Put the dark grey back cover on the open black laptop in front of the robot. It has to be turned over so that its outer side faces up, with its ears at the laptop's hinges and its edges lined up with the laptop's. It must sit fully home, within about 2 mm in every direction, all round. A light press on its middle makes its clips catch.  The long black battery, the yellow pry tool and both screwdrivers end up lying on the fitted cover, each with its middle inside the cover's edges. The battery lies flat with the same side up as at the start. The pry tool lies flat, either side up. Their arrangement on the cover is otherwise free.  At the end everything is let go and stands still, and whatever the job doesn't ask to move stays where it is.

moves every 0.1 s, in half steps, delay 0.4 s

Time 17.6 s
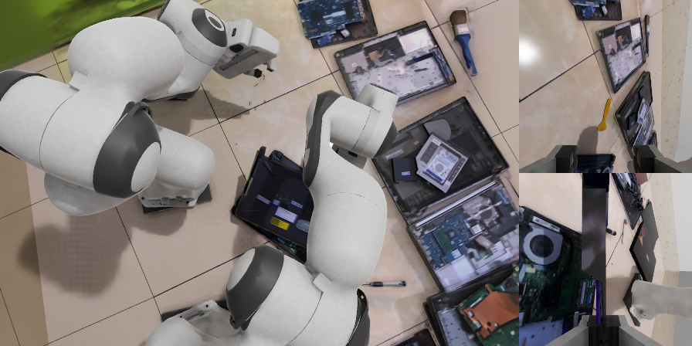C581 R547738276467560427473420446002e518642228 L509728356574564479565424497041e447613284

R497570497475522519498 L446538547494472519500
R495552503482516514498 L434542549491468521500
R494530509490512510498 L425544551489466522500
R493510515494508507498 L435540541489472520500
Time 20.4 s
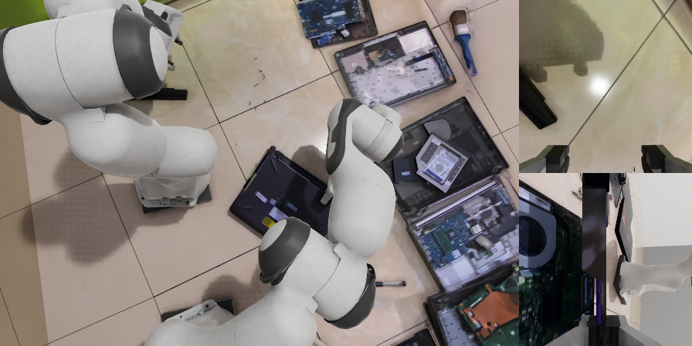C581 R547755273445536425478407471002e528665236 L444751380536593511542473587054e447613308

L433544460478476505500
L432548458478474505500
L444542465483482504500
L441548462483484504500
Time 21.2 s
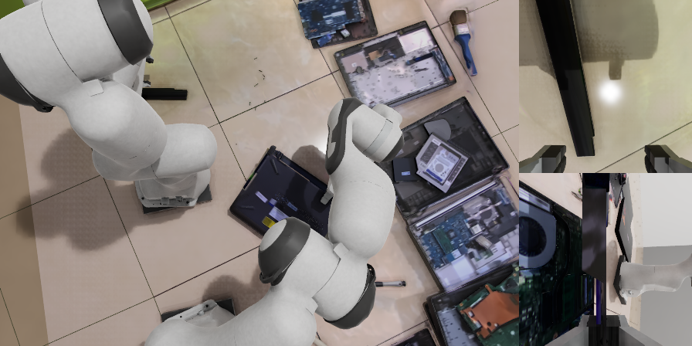C581 R547755273445537425478407470002e528665236 L424760369532595505510491599058e442615316

L468540480493498503500
L468540480493498503500
L469540481
L469538481
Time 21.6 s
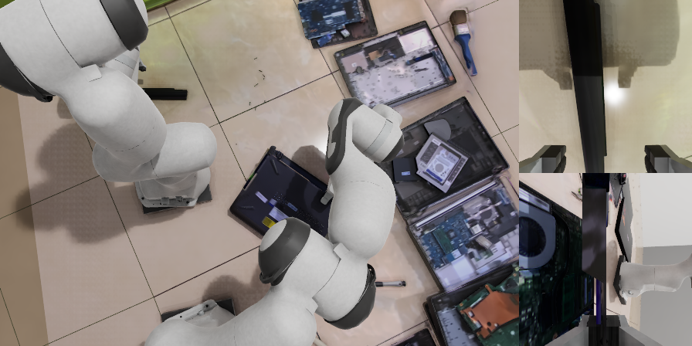C581 R547755273445537425478407471002e528665236 L418764365532595502503497600058e440616320

L471536481
L471536481
L473534482
L475532484
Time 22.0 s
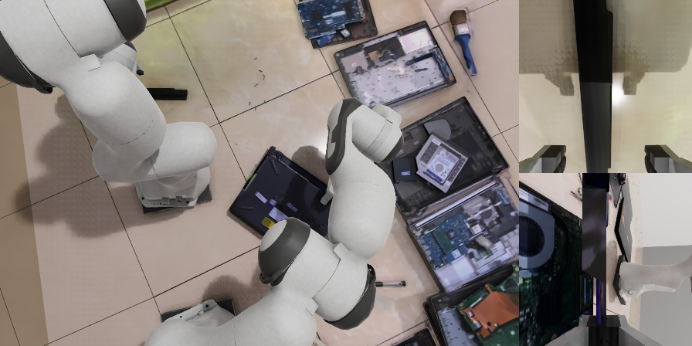C581 R547755273445536424478407471002e528664236 L416767364532595501500499600058e439618324

L478528487
L482524490
L486522491
L486520489
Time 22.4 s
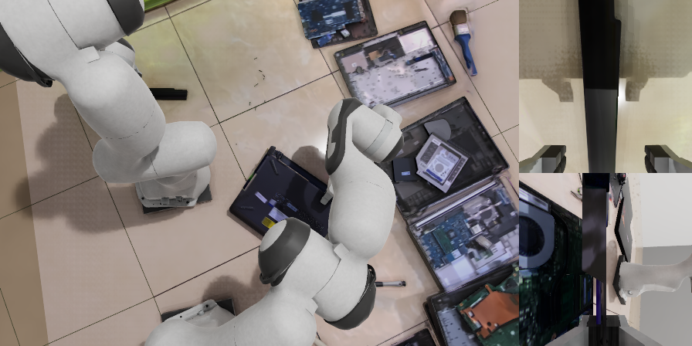C581 R547755273445536425479407471002e528664236 L414769363532595501500499600058e438619327

L490518490
L493512494
L498506500
hold
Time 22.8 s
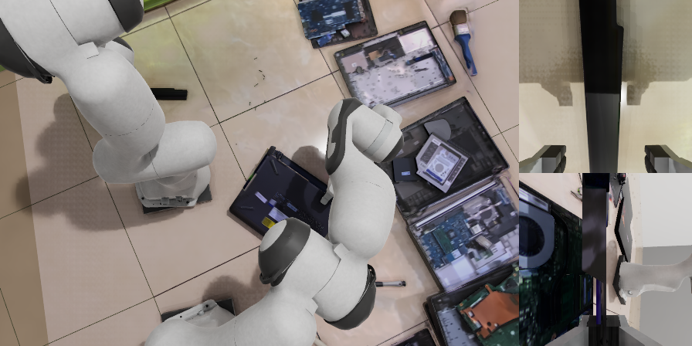C581 R547755273445536425479407471002e528664236 L413771362531595501501499600058e437620329

hold
hold
hold
hold
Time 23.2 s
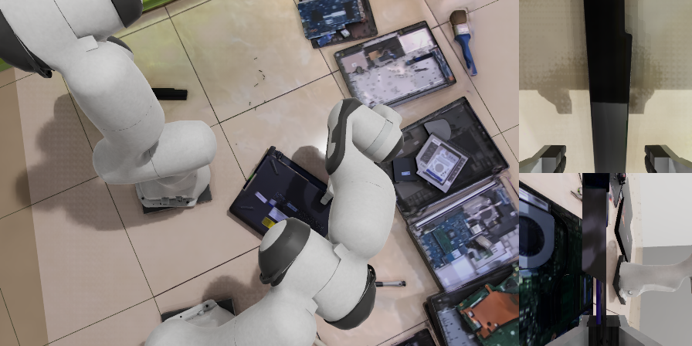C581 R547755273445536425479407471002e528664236 L411773361531595499502500600058e436621331

hold
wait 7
L503500497
L503500497
L503500497
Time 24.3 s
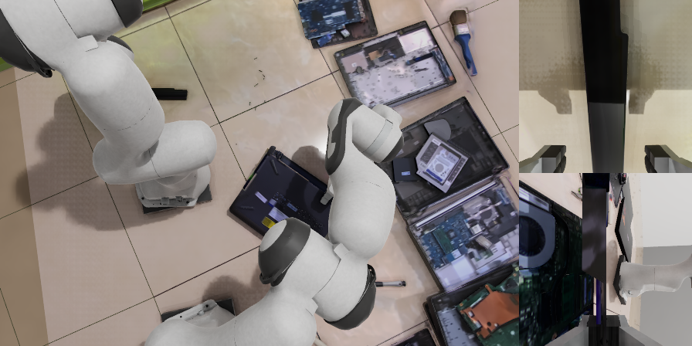C581 R547755273445537425479407470002e528664236 L411773361530595499503500600058e436621331

hold
hold
hold
hold
R502510500498498502498 L500522502500496500500
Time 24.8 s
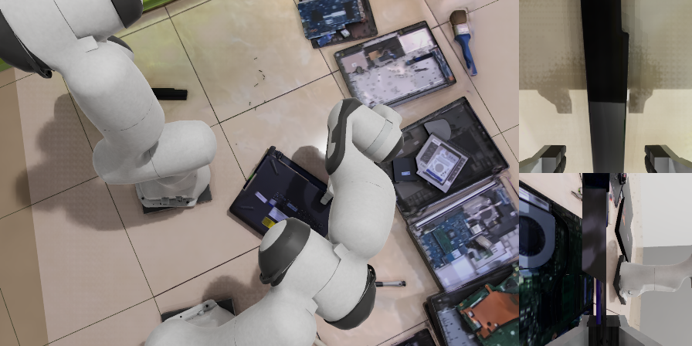C581 R547755273445537425479407470002e528664236 L412773361531595499502500600058e436621331

R504522499 L502544502
R506526499495498503498 L500552502
R506530501 L496556501
R508530502 L489546504496504501491
R511528505 L487536505498504500491
R515522507 L486526507498504500491
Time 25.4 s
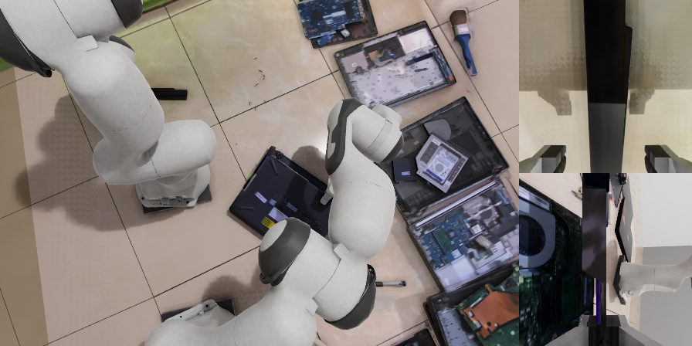C581 R547755273445536425479407470002e528665236 L413774361531595502499499600058e436622332

R515516507 L488520506
R516516512503498495514 L490516506500506500492
R517518514510498490511 L493516505
R519518515513498487522 L493514505
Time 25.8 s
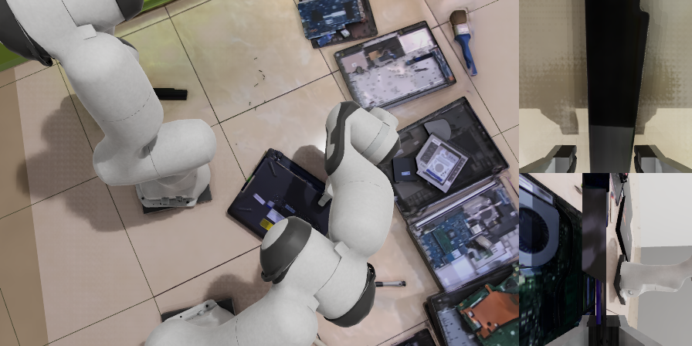C581 R546758272445534424481406472002e529667237 L413778361531595500498500600045e435625337

R518516512516498485509 L495512503
R513512505518496484519 L498508502500502500496
R512510501518496484512
R509508496518496484520 L502498500500500500495
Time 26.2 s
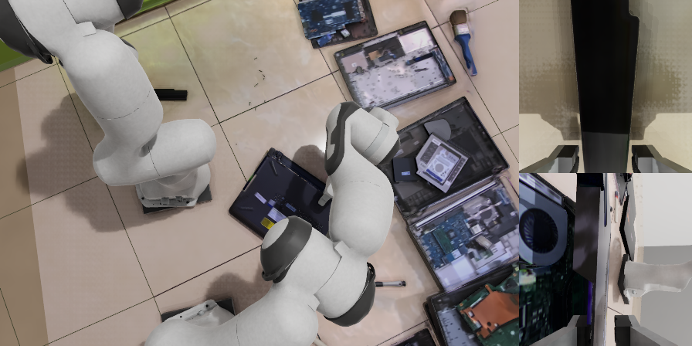C581 R547761273445538426479407469016e529667237 L412779361531595500500500600038e434626339

R508506494518496484512 L502498500
R506506491518496482519 L502498500500500500493
R504506491518496482511 L502498500500500500493
R501508488518496482519 L502498500500500500466
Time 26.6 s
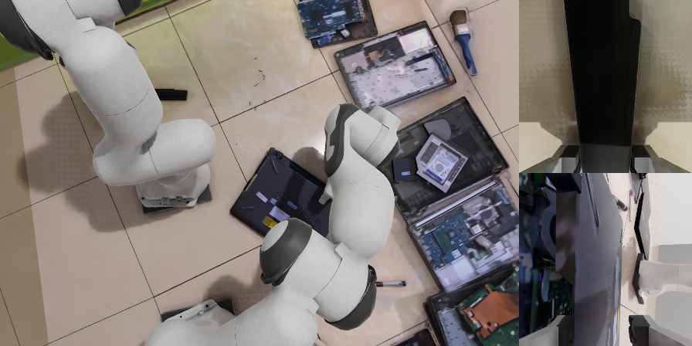C581 R548764276447548430473412461039e528664236 L412781361531595500501500600034e434627341

R499510487518496484512 L502498500500500500466
R499514485518496484512 L503472503500500500467
R499518485518496482505 L505444503
R501522488518496482500 L514426509500506500490
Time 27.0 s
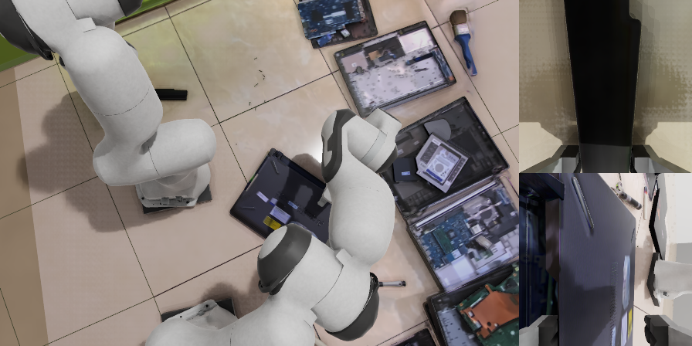C581 R549766276451558435466419452062e527658233 L412781361531595500501500600034e434627340

R500526490517496481500 L528412512500508498490
R506512499511496486500 L551414518500514498490
R514500509506496491500 L567424519501520496490
R520490519504496493500 L583442525500528498490
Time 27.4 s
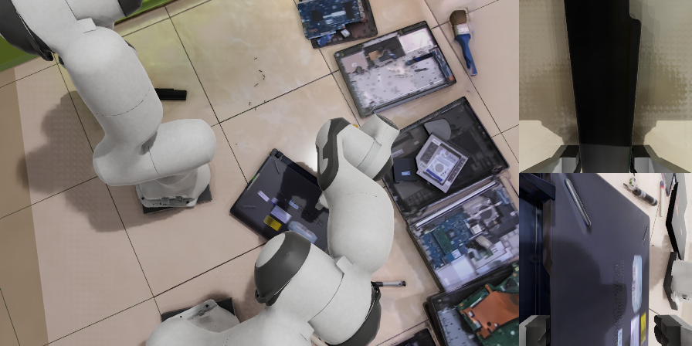C581 R549768276455568442461426445075e526653230 L411780362530595499503501600034e434626339

R527486527504494493500 L590458528498534498490
R527474527511488488496 L595470532498536498490
R525466524516482483500 L597476534498538500490
R512464511525474479490 L597478534498540500490
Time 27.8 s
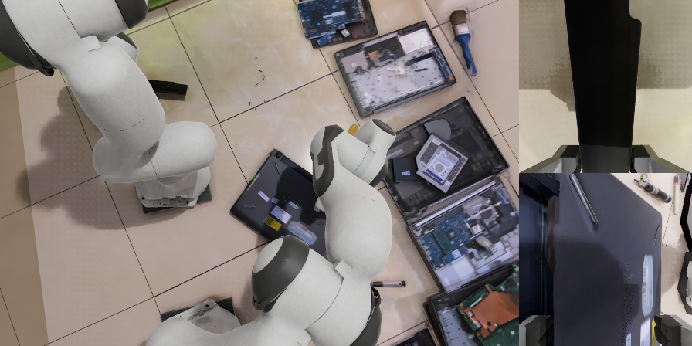C581 R548770276458573446458432440075e525650229 L415771366530595496513500599034e438621331

R497466495530470478500 L595478534498540500490
R475480476534468477491 L593478531498540500490
R462490461535466479500 L590480527496540499490
R451500452537466480491 L592482519496540501490
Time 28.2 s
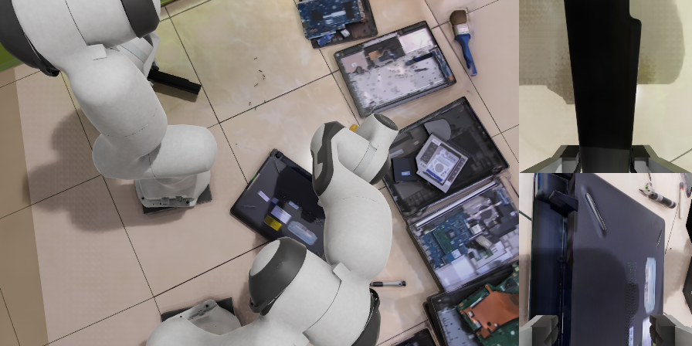C581 R551767279464578449457437435068e523647227 L427769372529595491533499595034e443619329

R446504447537466482500 L592482512496540501490
R446504447539466482491 L593484505498540502490
R446504449539466482495 L594484501498540502490
R447502451540468485490 L594484492498542502490
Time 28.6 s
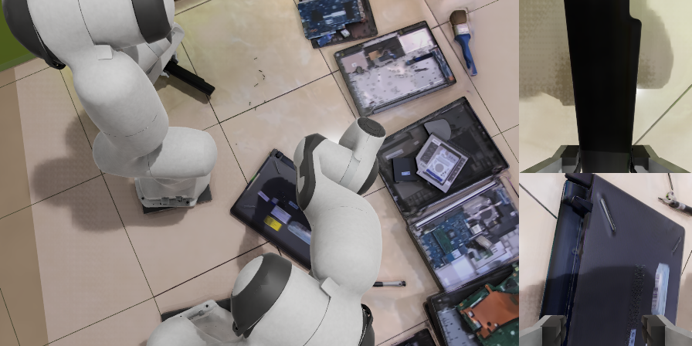C581 R549765279479589460462454419056e518638222 L440768377527595485553499585034e448620330

R447502453540468486500 L595484489497542503490
R452508458537470490493 L592484482497542503490
R457514462533472491500 L591484478497542503490
R469528473524478493500 L590482473497542503490
